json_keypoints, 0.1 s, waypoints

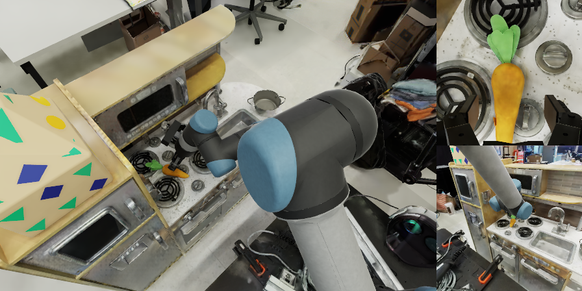R 737 106 165, 32 29 -90, 50 -86 -10, 58. Camera 270 288 1006, 41 -35 -84, -64 -77 0
{"arm": {"points": [698.4, 71.5, 273.0, 717.5, 139.9, 168.6, 756.6, 72.4, 161.0]}}

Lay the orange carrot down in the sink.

{"arm": {"points": [730.3, 72.2, 228.2, 736.5, 152.9, 131.3, 777.6, 88.7, 112.3]}}
